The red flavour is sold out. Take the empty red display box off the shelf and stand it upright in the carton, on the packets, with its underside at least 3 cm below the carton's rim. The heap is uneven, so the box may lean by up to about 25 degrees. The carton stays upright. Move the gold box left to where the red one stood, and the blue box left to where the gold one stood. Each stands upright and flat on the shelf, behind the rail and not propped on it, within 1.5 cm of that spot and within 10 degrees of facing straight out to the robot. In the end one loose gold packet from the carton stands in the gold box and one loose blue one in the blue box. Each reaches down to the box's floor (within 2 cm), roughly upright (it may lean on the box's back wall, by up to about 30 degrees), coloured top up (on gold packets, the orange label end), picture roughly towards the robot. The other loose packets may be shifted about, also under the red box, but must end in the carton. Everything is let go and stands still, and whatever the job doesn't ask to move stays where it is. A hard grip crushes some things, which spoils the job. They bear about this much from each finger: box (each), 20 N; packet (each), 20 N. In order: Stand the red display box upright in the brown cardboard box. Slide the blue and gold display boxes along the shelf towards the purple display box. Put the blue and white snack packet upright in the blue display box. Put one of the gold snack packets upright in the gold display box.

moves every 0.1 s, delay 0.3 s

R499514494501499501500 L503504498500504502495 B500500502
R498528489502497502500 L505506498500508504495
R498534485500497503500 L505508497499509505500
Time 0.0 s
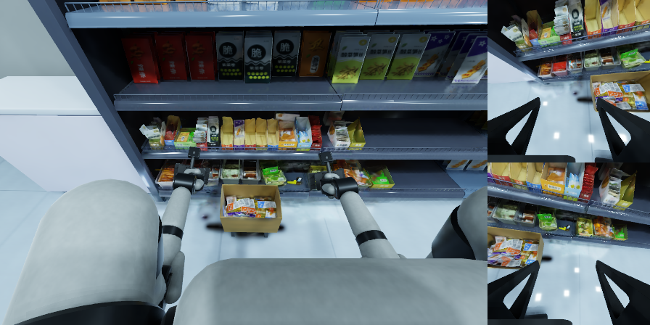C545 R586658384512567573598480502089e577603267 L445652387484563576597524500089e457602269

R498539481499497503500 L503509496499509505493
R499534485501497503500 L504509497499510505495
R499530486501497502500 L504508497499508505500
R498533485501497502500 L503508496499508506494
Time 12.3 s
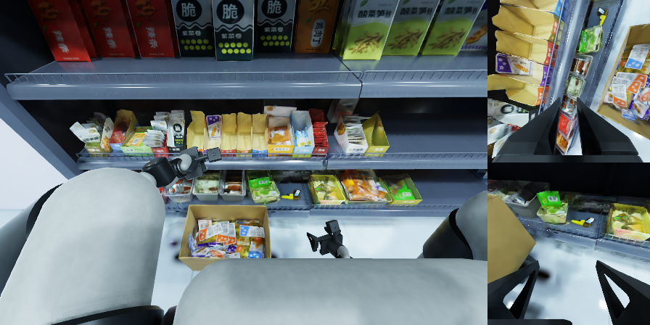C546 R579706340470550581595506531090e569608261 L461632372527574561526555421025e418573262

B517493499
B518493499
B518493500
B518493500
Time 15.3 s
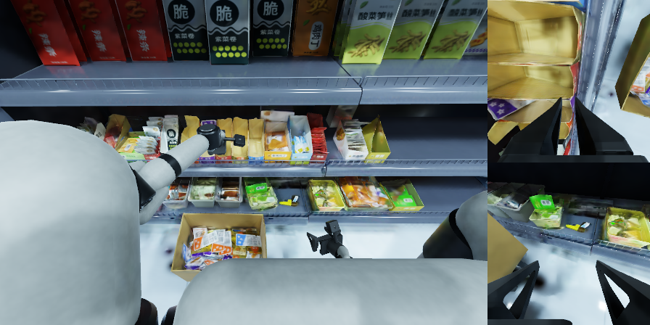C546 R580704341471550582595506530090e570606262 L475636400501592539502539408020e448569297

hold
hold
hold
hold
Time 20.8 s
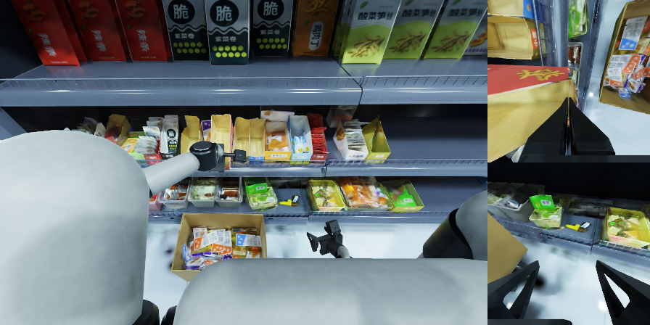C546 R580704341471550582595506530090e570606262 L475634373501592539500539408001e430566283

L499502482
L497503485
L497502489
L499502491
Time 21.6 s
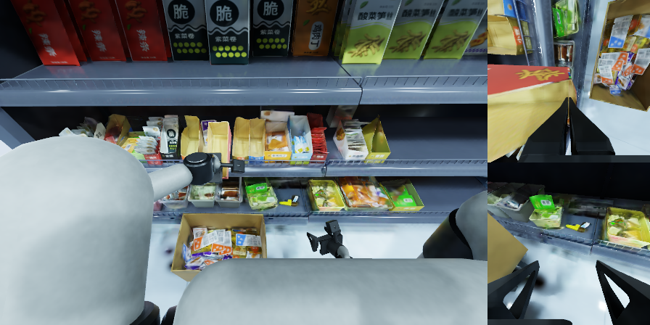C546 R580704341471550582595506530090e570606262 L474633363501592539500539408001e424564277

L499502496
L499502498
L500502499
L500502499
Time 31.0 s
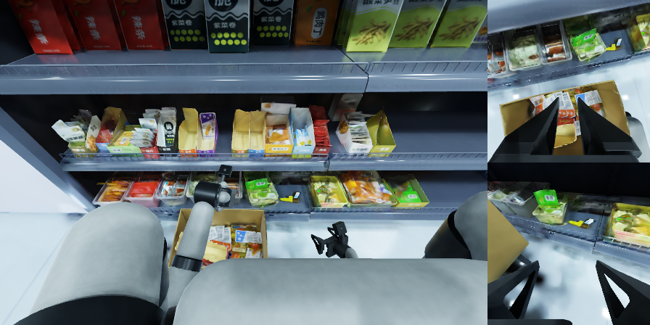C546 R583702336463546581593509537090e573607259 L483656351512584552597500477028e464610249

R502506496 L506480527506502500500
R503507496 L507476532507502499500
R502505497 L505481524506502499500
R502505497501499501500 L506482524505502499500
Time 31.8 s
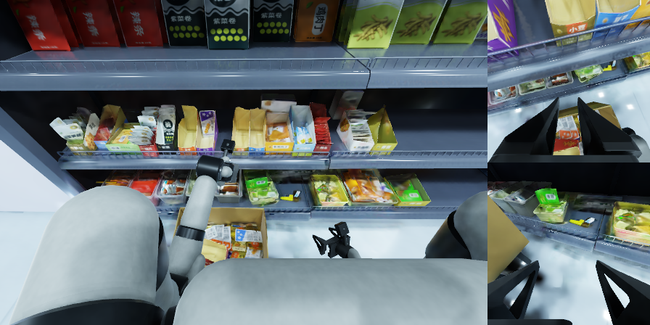C545 R585698341460545580591510540090e576604264 L487636376514576563597503475028e466603268

R502506497500499501500 L509481527506502499500
R502507496 L511476532508502500500
R502506497 L508480524506501500500e498495518
R502505497500499501500 L514484521505497499500e511498517
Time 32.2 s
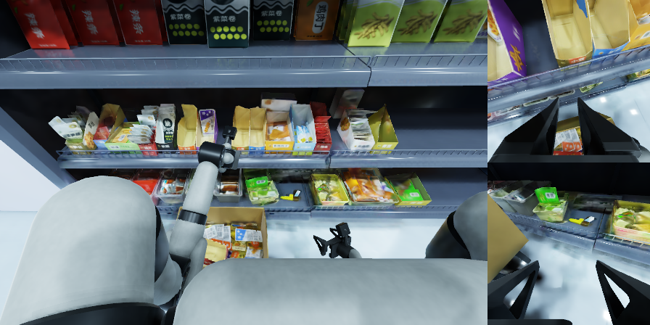C545 R586698341460545580591510541090e576604264 L488627386515572568596505474028e466600275

R502506497 L518484524505493498500
R503506497 L524482527505492497500
R503505497 L519483521505494498500
R502504497 L517486516504495498500
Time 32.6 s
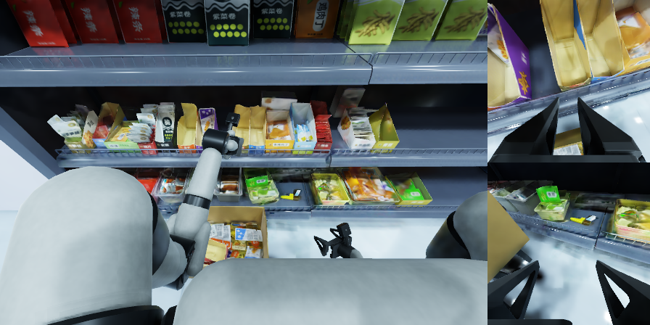C546 R583700335459545579591511541090e573606259 L490622391514567573597506475028e466598278

R502505497501499501500 L515491514503494499500
R502505496 L515493512502495499500e530499507
R502505496 L513490512503496499500e528499505
R501504497 L511493509502497497500
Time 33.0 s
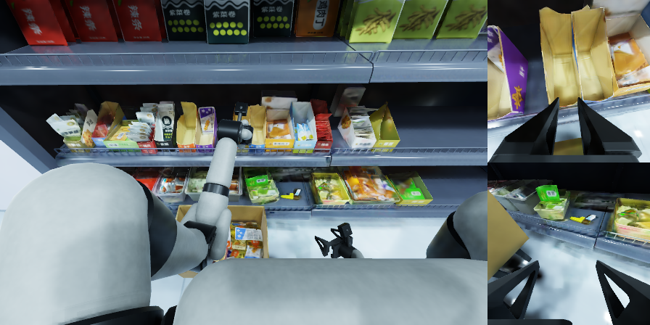C545 R585699340459545579590511541090e575605264 L497614403510563577598505483028e477594289

R501503498 L509499505501497498500
R501503498 L504498505502497499500
R501503498 L505497505502497499500
R501503499 L504498505501497500500e519498500
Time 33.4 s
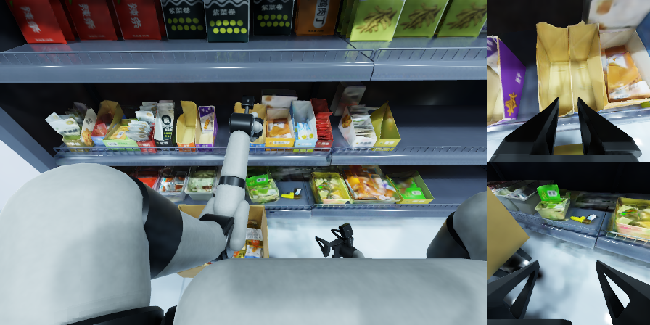C545 R585698339458544579590511542090e575605264 L503610408506561579599504490028e487591292

R501503498 L504497505501497500500e520497501
R500503498 L507497503
R500502499 L504499501
R500502499
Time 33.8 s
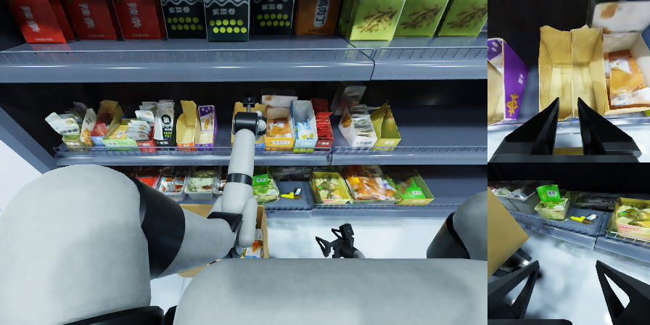C545 R586698339458544579590511542090e575605264 L504609410501560580600505495028e492590292

hold
R500502500
R499502500
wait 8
L500509513
L501516526
L502515524
L506507524
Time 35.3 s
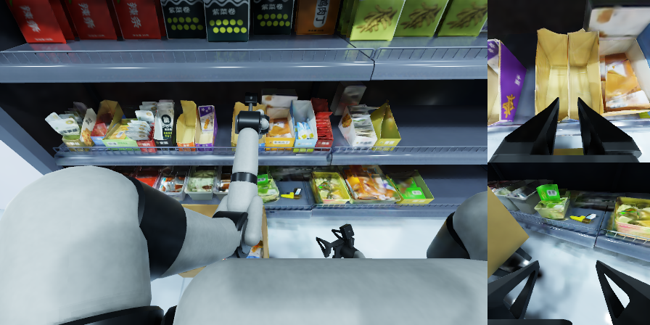C545 R586698339458544579590511542090e576605264 L505609411502559580600504495028e494588293

L505512526
L504517521
L504516514
L505504508
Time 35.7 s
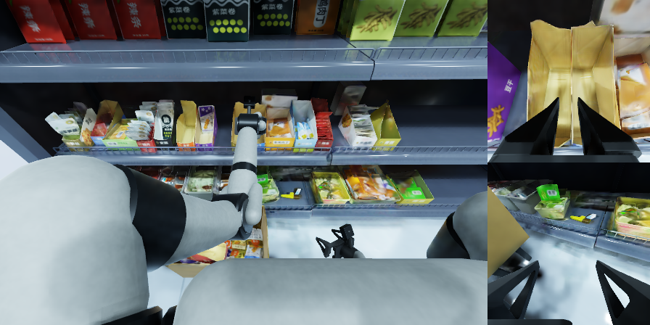C545 R586698339458544579590511542090e576605264 L504616419501560580600503496028e495583299

L503496504
L502495502
L502497502
L502498501
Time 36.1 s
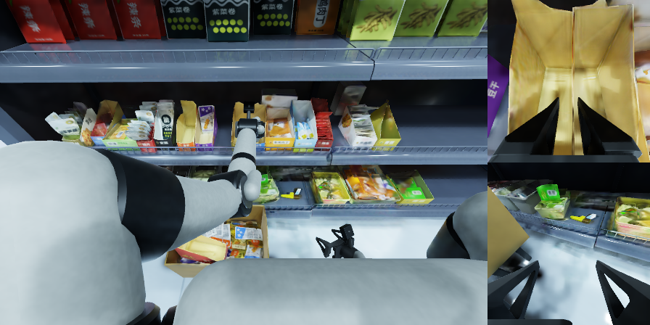C545 R586698339458544579590511542090e576605264 L504624425501561580600503496028e494574305

L502497501500500500495
L502499501500500500495
L501501500500500500492
L501500501500500500492
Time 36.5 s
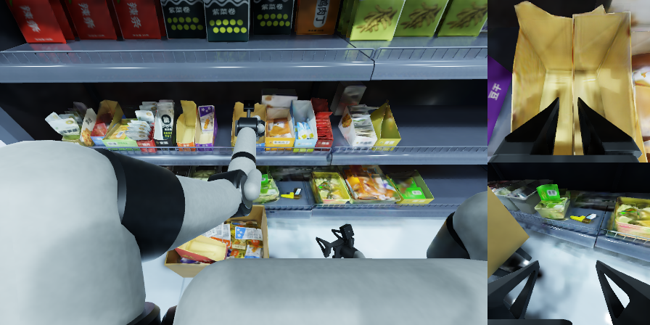C545 R586698339458544579590511542090e576605264 L505622425501560580600503496028e494573305

L500503499500500500492
L500502499500500500492
L499502500500500500494
L500503500
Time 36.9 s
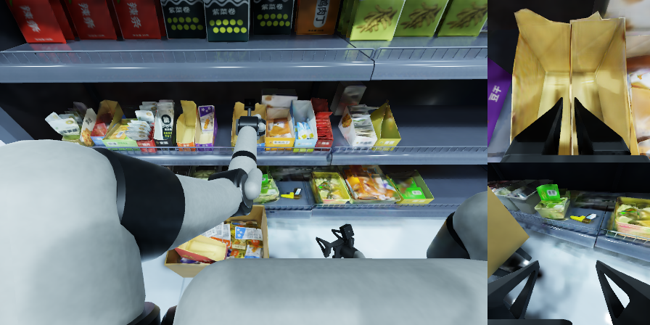C545 R586698339458544579590511542090e576605264 L505621426502559580600503496016e494573305

L499502500
L499502500
hold
hold
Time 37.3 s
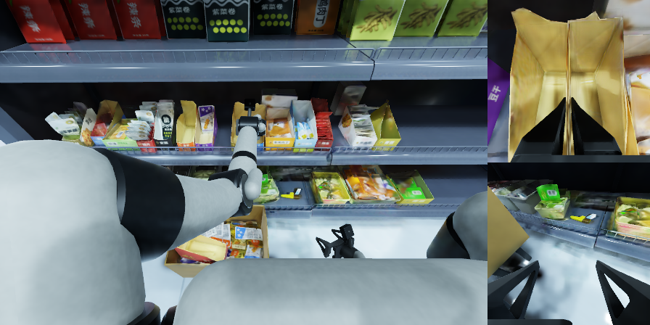C545 R586698339458544579590511542090e576605264 L505621425502559580600503495008e494573305

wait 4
L490501501500499500500
L480501502500498499500
R502507498501498501500 L475501502500497499500
R504512496501497501500 L472503502499496499500
R507517494501497501500 L476505502500497498500
R508518494501497501500 L477508501499498498500
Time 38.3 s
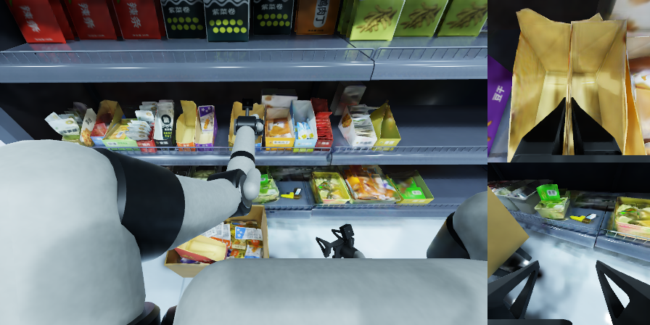C545 R586698339457543579590512542090e576605263 L501621426501559581600503497008e493574305

R508518495501497502500 L474507502500497499500
R509517497501497501500 L475508502499497499500
R509517497502497501500 L484506502
R509516497502497501500 L493503502
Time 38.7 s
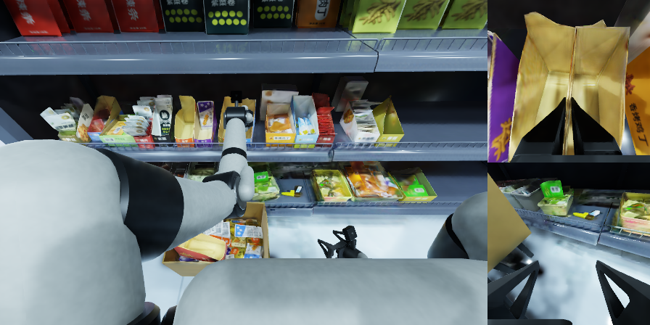C546 R586704331453542578588514545090e575612257 L491621422499560580600501501008e490582301

R509517496502497501500 L501503501501500499516
R509517496501497501500 L502504500500500499516
R509517496502497501500 L503499498502502499515
R508517497502497501500 L503494496503503500507
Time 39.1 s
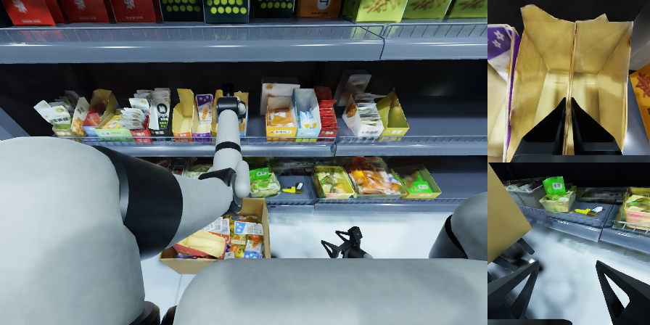C545 R586697332449539577586515549090e576608259 L483610425496561579600501504011e487577304

R508515497501497500500 L501483487506505501500
R507513497501498500500 L497480480508507501500
R507510498501498501500 L496480476508507501500
R505507499 L495492483504504501500
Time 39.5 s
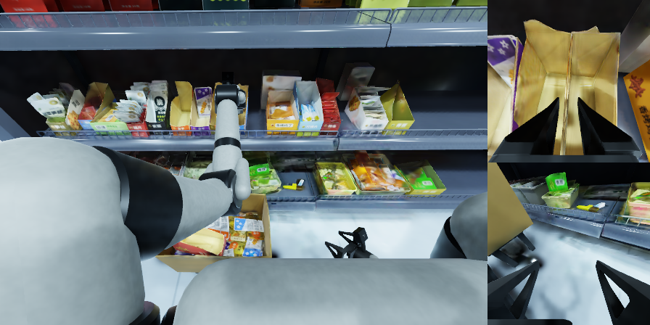C546 R588695327445537575583516553090e578607255 L484597421498557582600501501029e486577300

R506510499501498500500 L495496482504509500520
R508511498502498501500 L496494477505516500520
R509514497502497501500 L488493474507516501531
R507514497 L488502476505513502521
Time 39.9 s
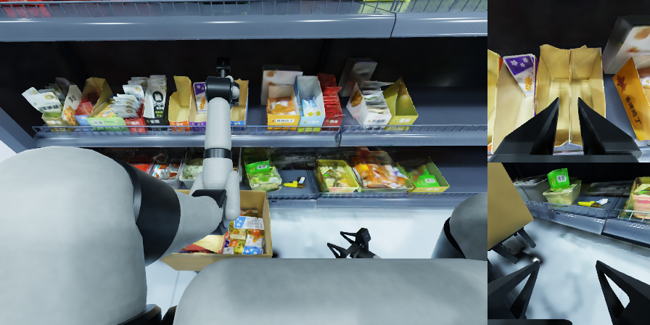C546 R591695327442536573581516556090e581608255 L484585414505548587600502493033e482587295

R506512498501498500500 L491505480503510501511
R504506500 L494504488501506500500
R505504501 L496501490502505500520
R505503500501499500500 L499499489502506500520
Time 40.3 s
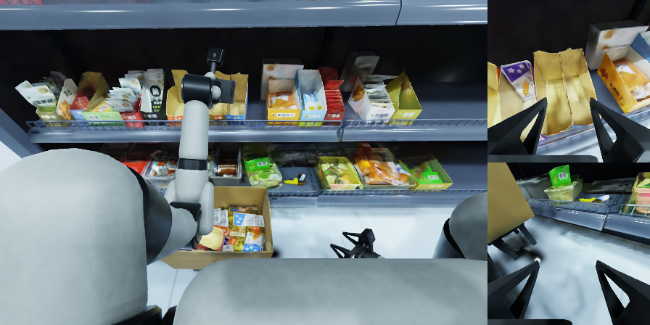C547 R593692324441535573580517557090e582606254 L484574406525541588596505471067e469590291

R505504500 L496498489502505500511
R505504499501499500500 L497500490502505500500
R504503500 L499500491502505500500
R505503500501499500500 L498501491501504500500
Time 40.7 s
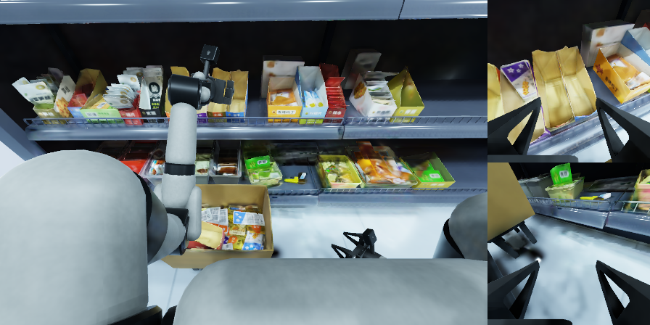C546 R591689325439534571579517559090e580604255 L479569403531539587593506465086e461589290

R505503500 L498499491501504500500
R504502502 L499499493502504500500
R503500502e502504501 L500501496
R502499503 L501501497
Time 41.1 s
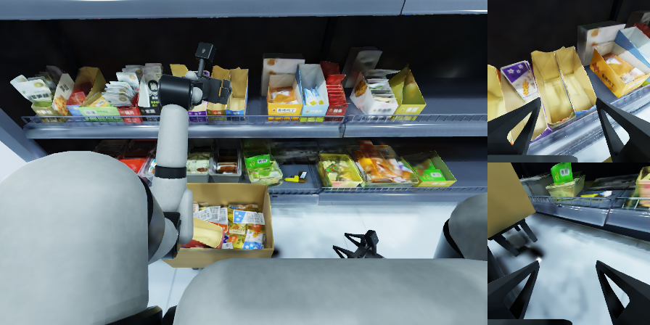C546 R592689324438534571578518560090e581604255 L478566401536537586591506459087e458590288

R502499502 L502499497
R502499503 L502499498
R502498503
R501499502
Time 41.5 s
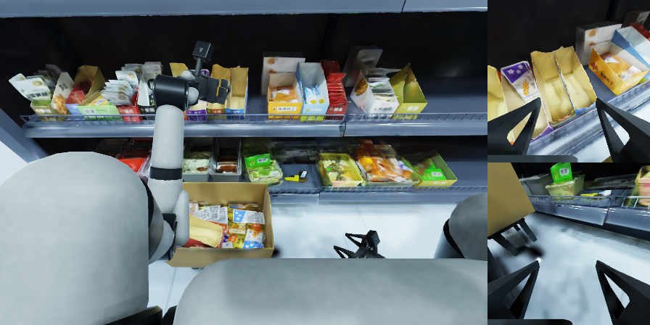C546 R594686324438533571578517560090e583601256 L479563400537536586590507457087e458587288

hold
hold
hold
hold
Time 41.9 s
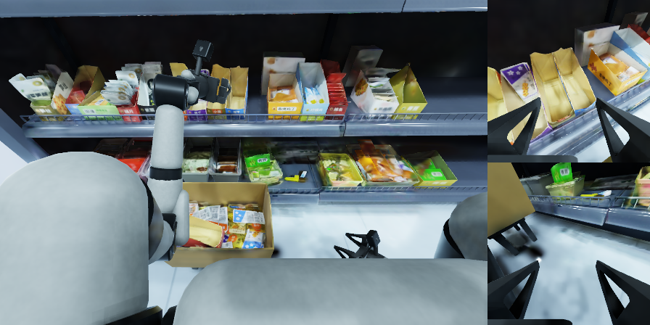C546 R595685324438533571578517560090e583601255 L479562400538535585590507457087e458587288

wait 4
R499492501503498498500 L497503498504504501500
R498486501504498498500 L497503498504504501500
R497479496506497496500 L494507497506505502500
R492486488503497498500 L497506497507506501500
R485485495496496497500 L493508496509507502500
R480481505489496497500 L494508496510509502500
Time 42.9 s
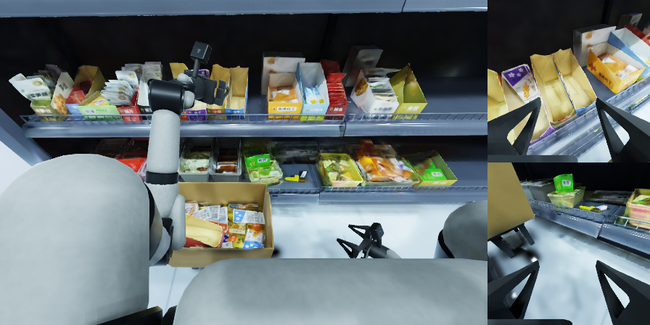C546 R596677329437531571576509564090e581604247 L479562399542532585588510453087e456589285

R479481509489497495500 L494508496509508502500
R480483508489497495500 L494509496508508502500
R479486505486497496500 L495510495509509502500
R480487505487497496500 L494510496509507501500
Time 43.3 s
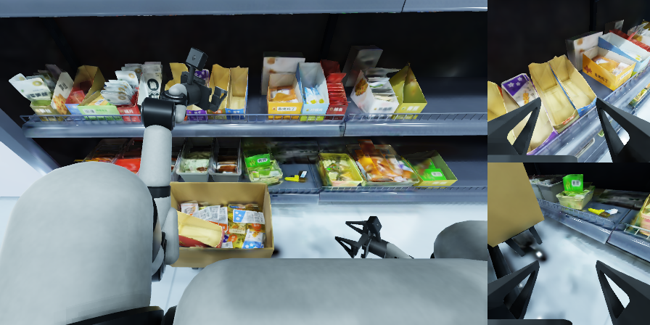C546 R590668329433538564572510569090e577606233 L477563397551521584582519446087e453592279

R483482509489496495495 L495511495508507501500
R482481509488496494495 L496509493509509502500
R483482509489496494500 L494507493509508502500
R481480510489495495500e521495512 L495510486507507498500
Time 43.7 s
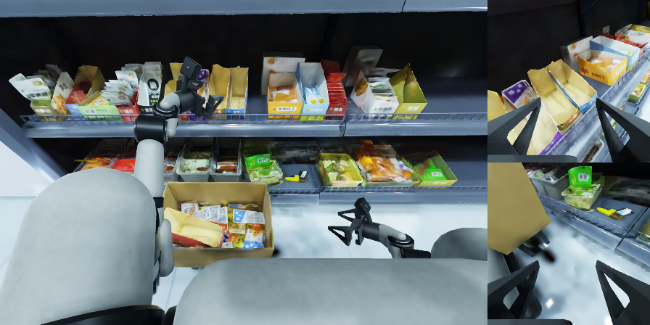C546 R581660333432551553569519570088e577605229 L475564395560512579575528440087e451595275

R479480510487494495500e524493519 L496512479506508495500
R482480510489495495500 L495514479505507494500
R482481510493495493500 L497514475504505493500
R479484507494494492500 L499512468504505491500
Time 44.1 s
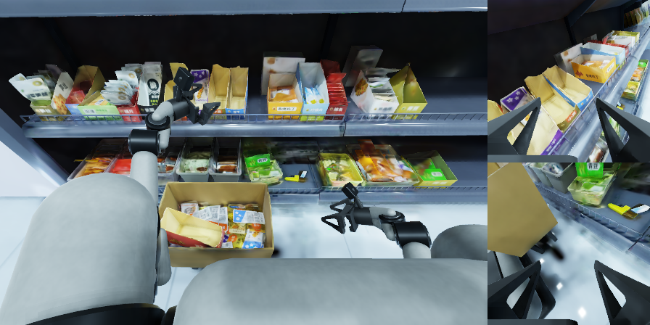C546 R573652336433563539566528570084e582603231 L474566391569502572567535435087e451597270

R474483507495492493500 L500513463504505490500
R488488507497495494500 L499509477502503494500
R486489506499495493500 L500509478502503494500e504508481
R478490503499493491500 L500506471504505492500
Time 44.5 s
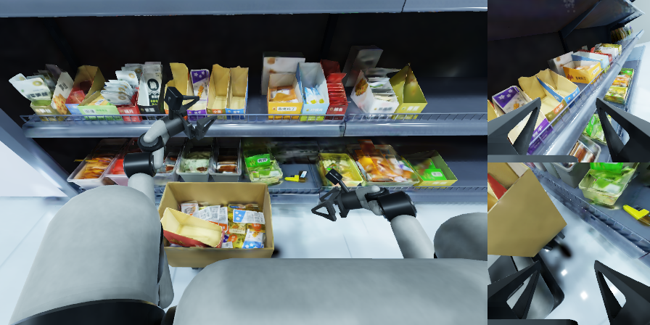C546 R563644339435571526562531572084e589600239 L473570379575491566565532431087e453601261

R468486503499491491500 L499511463504506491500
R487489508501496492500 L498512476501503494500
R488489509502496492500 L500509477502503493500
R480490506500494490500 L500506471504504492500
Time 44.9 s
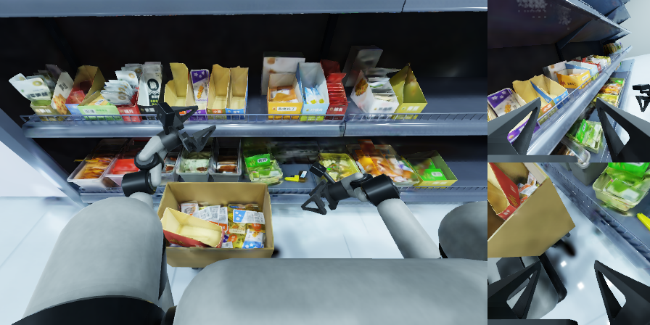C546 R552639340438577515556530577084e594597247 L473572368577480560563528428087e456605253

R469488504500491490500e509480537 L499510464504504491500
R487488511503496492500 L498511476501503494500
R489491509502496492500 L499508476502503493500
R480496502500494491500 L499507470504504492500
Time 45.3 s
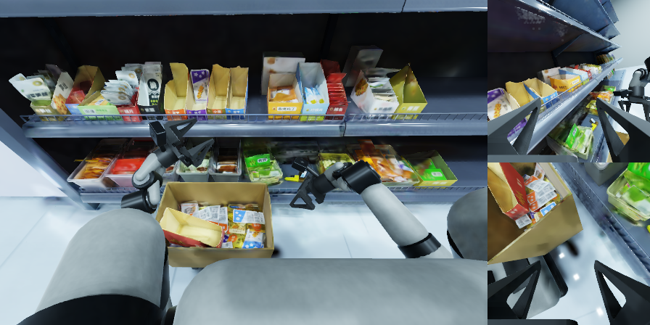C546 R541634340444583508550526583084e597592257 L473575357578470555562524425087e459607244

R470494501501491491500 L499511464503505490500
R485491511504496493500 L498510477501502494500
R485495508504496494500 L498508477502502494500
R480500502504494492500 L498507470504504492500
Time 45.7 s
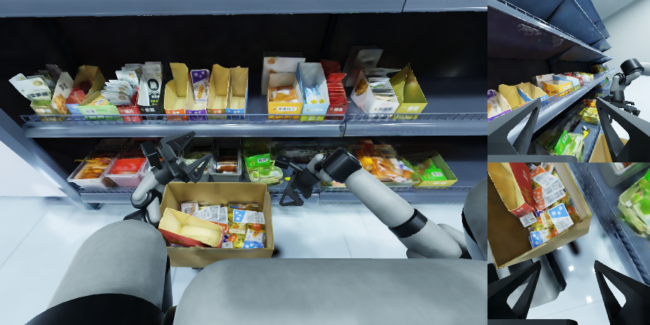C546 R532630339452588502543522588084e598586268 L473578345578460548559520422087e463608236

R471501497503490493500 L498511464504505490500e503498474
R483497505504494495500 L498510477502502494500e496497480
R482497507505494494500 L501507492
R473502500504491492500 L501503500
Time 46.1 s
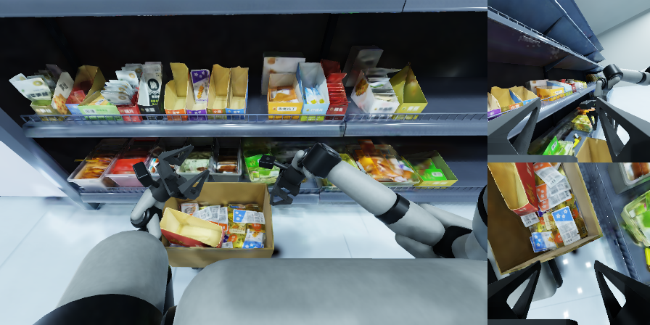C546 R523629339460592499535517592084e595581277 L472580334576450542556518419087e466608229

R469501496504490493500
R472504503506490492500 Le490499498
R472512504506489490500 L500502501e488498497
R476511501504491493500 L499503501
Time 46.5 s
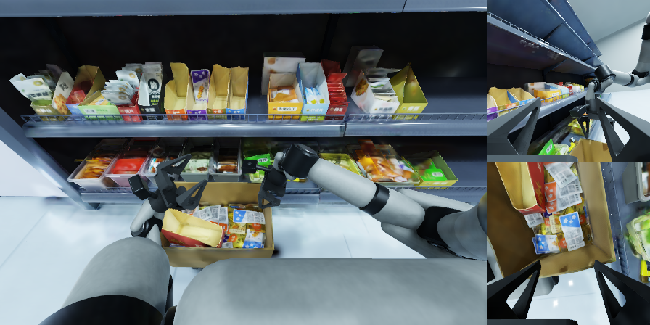C546 R514629337468595496524512596084e589577285 L472582329575447540556516418087e466607224

R481516503504494496500e481497511 L499502501
R488526507504495494500
R488535500502495493500
R487523499501496496500 Le490498498
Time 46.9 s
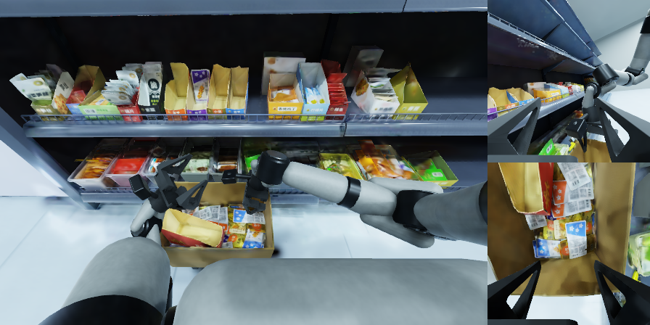C546 R505633336479598497513506599084e580574292 L472582329575447540555517418087e463606223

R489518503503497498500 Le489498497
R493519504503497497500
R494520501502497497500
R493517500502497498500
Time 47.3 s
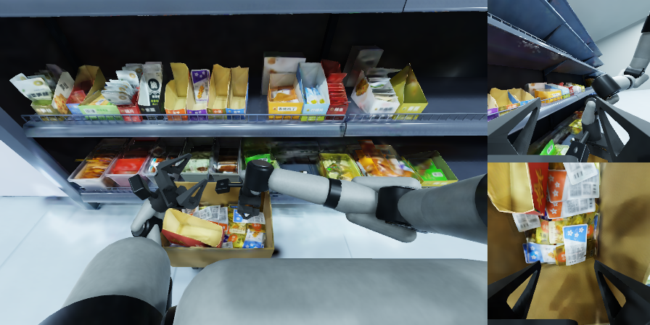C546 R501643336486599497507504600084e574574294 L472582330575447540556517419087e462606223

R493512502503498499500
R495511502502498498500
R496511501
R496509502 Le492499498
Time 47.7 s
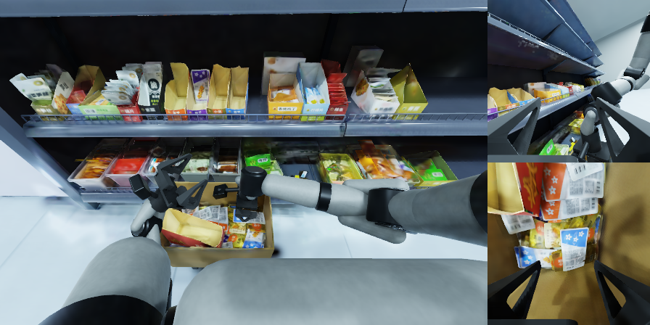C546 R500649336490599497504503600084e570575295 L472582330575447540556517419087e461606223

R495509502502498499500 Le491499498
R496510502502498499500
R496507502
R497504502
